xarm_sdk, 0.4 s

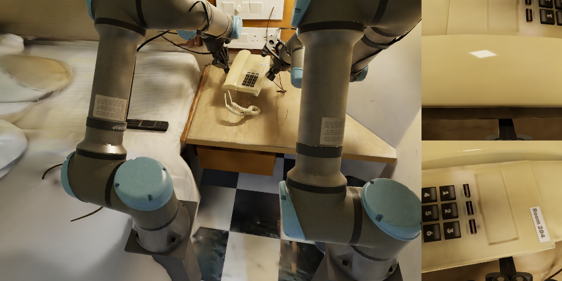R 692 -5 286, 44 38 -81, 88 -39 29, 0. L 725 171 276, -7 -36 -93, -98 20 0, 0. Camera -328 2 1023, 65 17 -74, 17 -98 -8
right.set_servo_cartesian([692.4, -4.7, 285.9, 160.3, -30.4, 76.5])
right.set_gripper_position(0)
left.set_servo_cartesian([725.1, 170.5, 276.3, -180.0, -21.9, -101.6])
left.set_gripper_position(2)

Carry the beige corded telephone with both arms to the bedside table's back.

right.set_servo_cartesian([690.6, -28.5, 286.3, 160.1, -30.8, 76.6])
left.set_servo_cartesian([726.1, 135.8, 275.6, -180.1, -22.3, -102.6])
